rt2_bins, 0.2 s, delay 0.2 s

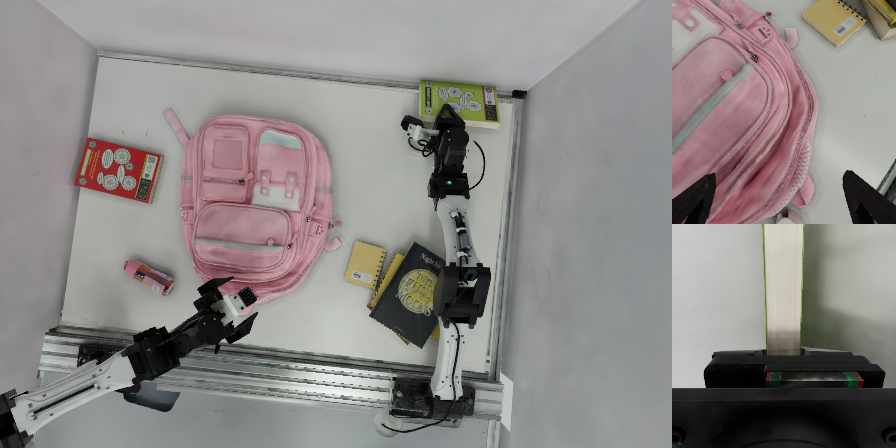R 715 -360 41, 88 -3 -46, -46 1 -89, 20. L 209 87 140, 44 -44 -78, -77 -63 -8, 96. Camera 357 -126 1174, 4 1 -100, 10 -99 -1

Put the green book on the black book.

0 124 128 133 129 128 127 255 128 128 128 128 128 128 0
